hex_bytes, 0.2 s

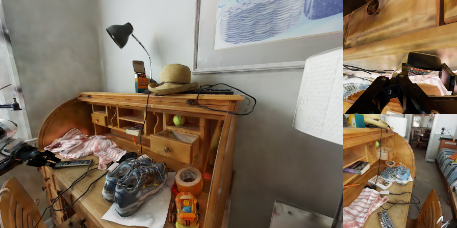R -658 410 614, 79 57 22, -33 10 94, 50. Camera 438, 0 19 98, 100 -1 0

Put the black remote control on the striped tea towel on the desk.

800800800800800800331
